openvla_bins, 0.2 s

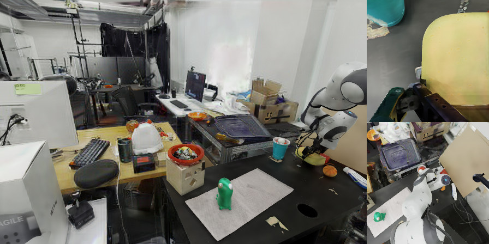R 745 210 1058, -10 73 67, 97 -8 22, 67. Camera 618, 1 -94 -35

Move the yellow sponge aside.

128 128 128 128 128 128 78
